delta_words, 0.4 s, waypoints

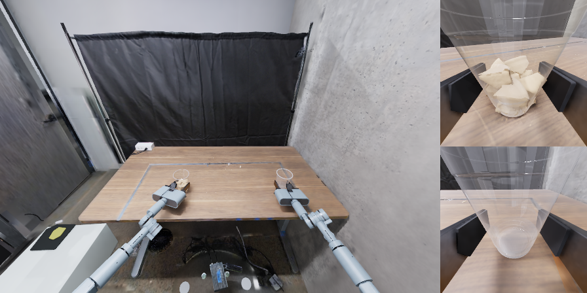R 406 697 692, 0 20 98, 100 0 0, 73. L -222 692 675, 33 21 92, 94 -1 -33, 74. Base. Camera 749, 1 52 85, 100 -2 0

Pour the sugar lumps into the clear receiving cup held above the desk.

R down 5 close 2 L down 6 close 3
